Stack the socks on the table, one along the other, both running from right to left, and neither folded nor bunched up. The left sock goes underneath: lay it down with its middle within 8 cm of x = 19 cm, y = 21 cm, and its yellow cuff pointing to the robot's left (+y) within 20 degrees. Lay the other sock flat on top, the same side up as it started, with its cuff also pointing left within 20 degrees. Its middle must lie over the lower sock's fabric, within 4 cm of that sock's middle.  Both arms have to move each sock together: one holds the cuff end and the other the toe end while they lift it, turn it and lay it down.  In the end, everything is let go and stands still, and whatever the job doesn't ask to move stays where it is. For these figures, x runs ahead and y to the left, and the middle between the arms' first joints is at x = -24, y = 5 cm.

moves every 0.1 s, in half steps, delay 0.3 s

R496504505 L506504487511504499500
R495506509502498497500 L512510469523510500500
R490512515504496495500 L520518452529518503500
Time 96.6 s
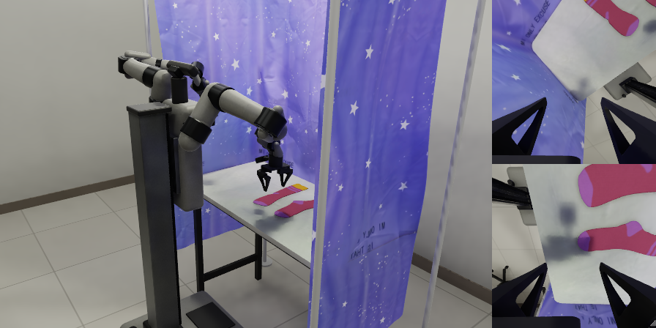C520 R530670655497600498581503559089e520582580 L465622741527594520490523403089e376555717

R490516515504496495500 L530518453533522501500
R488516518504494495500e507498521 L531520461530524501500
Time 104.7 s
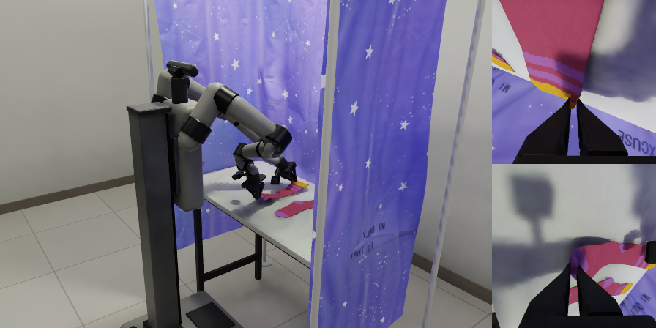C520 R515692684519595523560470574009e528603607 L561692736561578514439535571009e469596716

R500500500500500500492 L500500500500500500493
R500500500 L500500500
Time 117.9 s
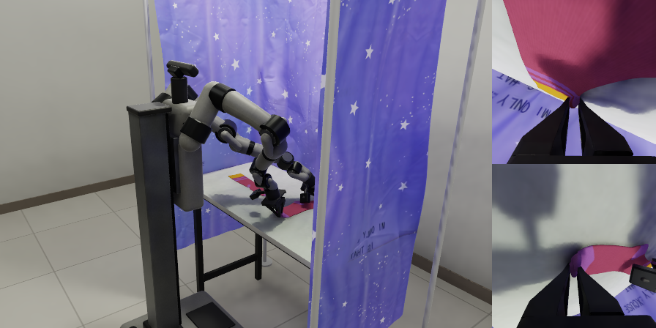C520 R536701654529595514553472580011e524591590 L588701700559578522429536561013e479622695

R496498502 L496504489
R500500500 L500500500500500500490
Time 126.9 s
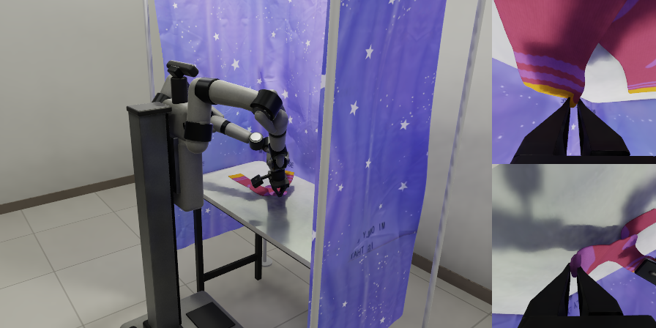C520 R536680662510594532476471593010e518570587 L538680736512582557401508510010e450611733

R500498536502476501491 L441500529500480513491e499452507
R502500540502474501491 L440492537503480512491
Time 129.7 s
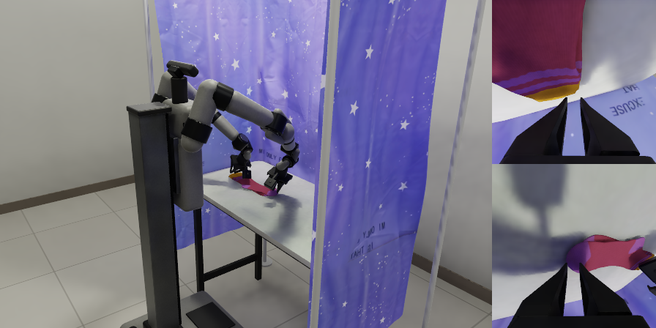C520 R534697711484594530417471548024e526597635 L483696765452579539417475450025e443595738

R535412469500502497540 L513414477499500502540e506426489
R538406462500502497532 L519410469499500502531e512420482
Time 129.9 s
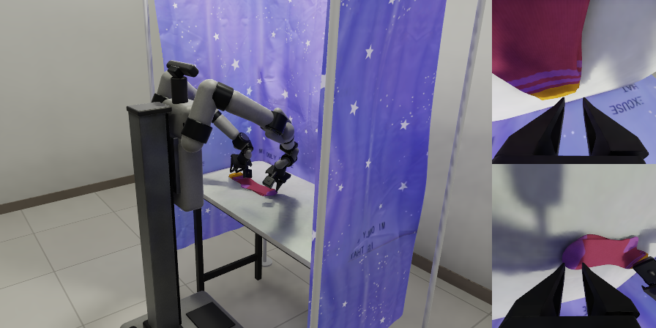C520 R532693711483594530417469547041e527594634 L484692763453579539417475451042e443592738

R528442471498502499520 L518440484503500500519
R517478488498502499506 L516476490501502498505
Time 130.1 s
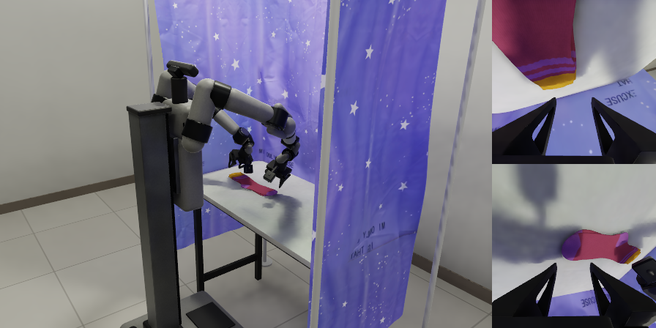C520 R535684709483594530417470547068e527589631 L484684761452579537418473450069e442586737

R498500496 L495502493
R495500496 L489508491
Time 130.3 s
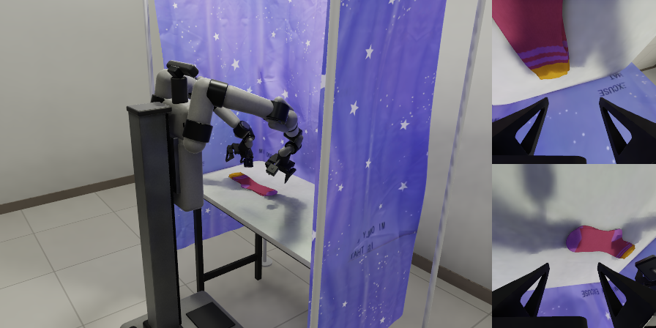C520 R539677706485594530417472548087e528584628 L487676760454579539417476450087e443580736

R498500496 L492508491
R498502496 L491508493
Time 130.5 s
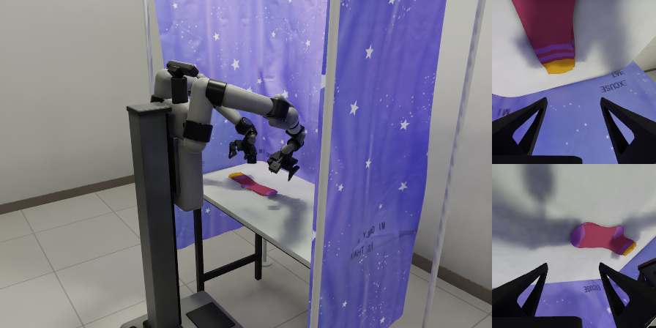C520 R539677706485594530417472548087e528583627 L488675760454580540416477450087e444579735

L494506495
L495504496
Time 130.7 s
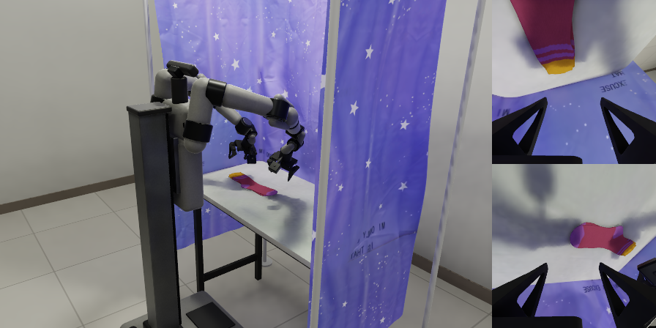C520 R539677706485594530417472548087e528583627 L488675760454580539417476450087e444579735

hold
hold
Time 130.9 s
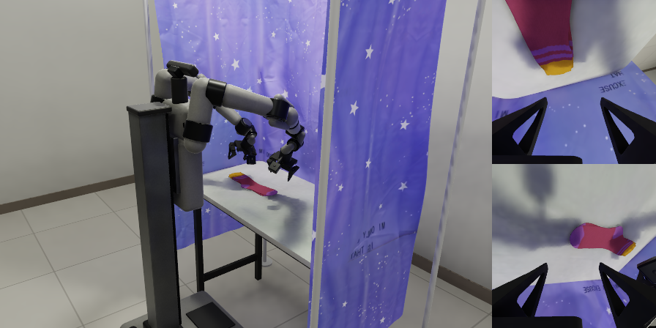C520 R539677705485594530417471549087e528583627 L487676760453579539417475450087e444579735

hold
hold
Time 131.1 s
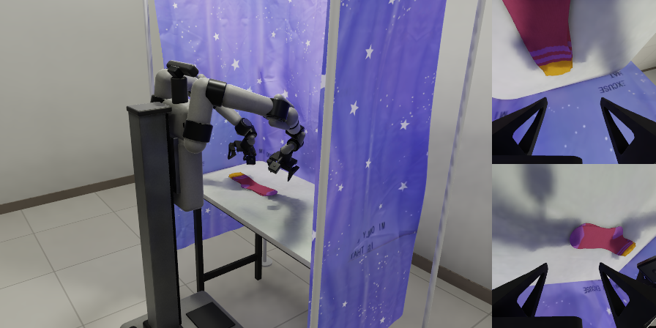C520 R539677705485594530417471549087e528583627 L487676759453579539417475450087e444579735

hold
hold
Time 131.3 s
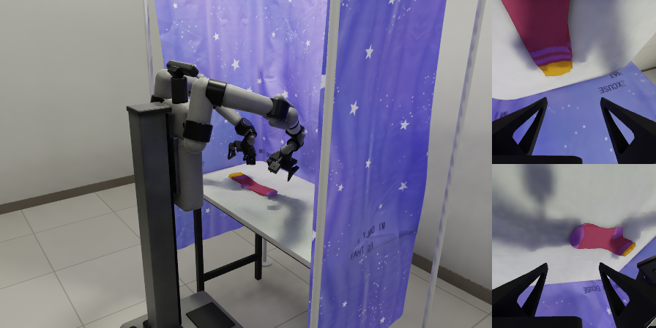C520 R539677705485594530417471549087e528583627 L487676759453579539417475450087e444579735

hold
hold
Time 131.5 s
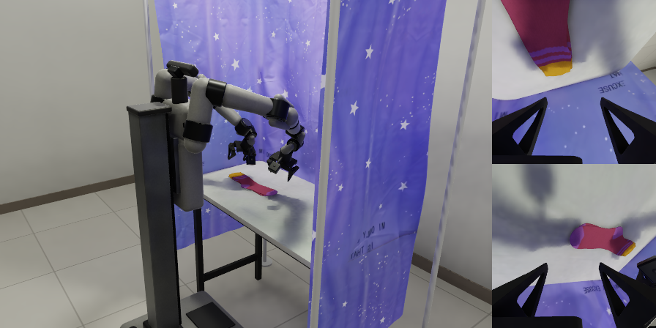C520 R539677705485594530417471549087e528583627 L487676759453579539417475450087e444579735

hold
hold
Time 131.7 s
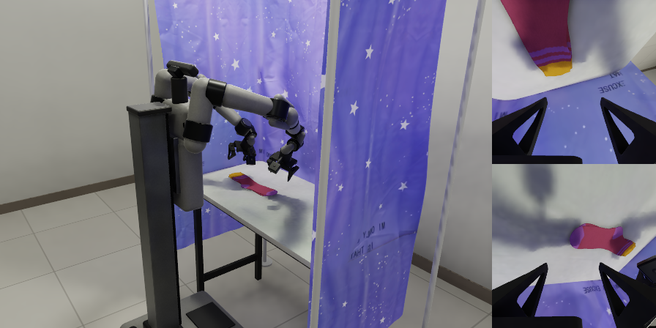C520 R539677705485594530417471549087e528583627 L487676759453579539417475450087e444579735

hold
hold
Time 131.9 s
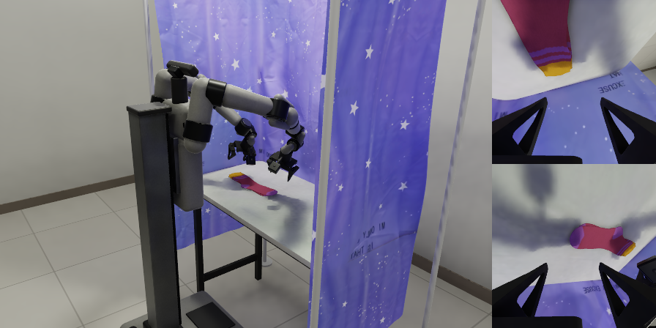C520 R539677705485594530417471549087e528583627 L487676759453579539417475450087e444579735

hold
hold
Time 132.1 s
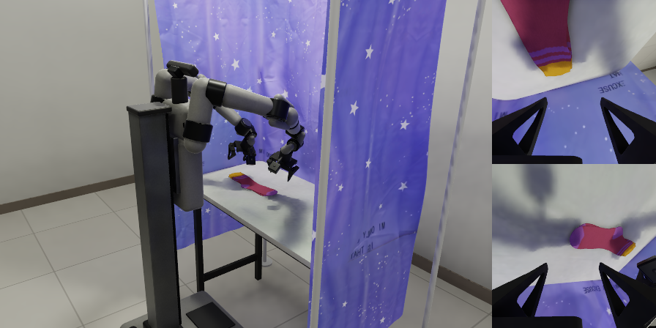C520 R539677705485594530417471549087e528583627 L487676759453579539417475450087e444579735

done
